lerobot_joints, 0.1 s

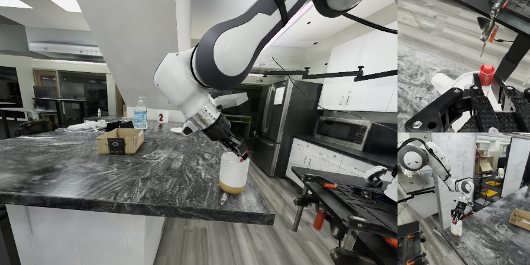R joints -1 38 12 -100 -24 90 -14, 458 -9 126, -63 -42 -65, -58 81 4, 18. Camera 503 425 273, 23 -95 -21, -97 -25 8
{"j1.pos": -1.5, "j2.pos": 38.3, "j3.pos": 12.0, "j4.pos": -100.2, "j5.pos": -24.3, "j6.pos": 90.0, "j7.pos": -14.4, "grip.pos": 21}

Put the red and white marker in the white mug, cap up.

{"j1.pos": -0.4, "j2.pos": 40.0, "j3.pos": 11.3, "j4.pos": -98.1, "j5.pos": -25.6, "j6.pos": 89.2, "j7.pos": -12.8, "grip.pos": 0}
